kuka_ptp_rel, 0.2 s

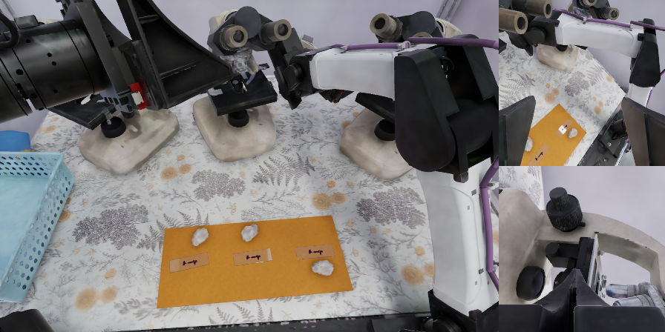R joints 23 129 100 -27 75 -27, 489 -275 172, 52 -83 -21, -1 -25 97, 0. L joints -42 57 66 -15 13 -30, 217 42 398, 59 -80 -10, -67 -56 49, 87. Camera -47 -2 571, 61 -2 -79, -5 -100 -1

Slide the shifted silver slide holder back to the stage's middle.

R: PTP_REL {A1 0.03, A2 -0.38, A3 -0.91, A4 1.30, A5 -0.09, A6 -0.80}
L: GRIP(87.4)
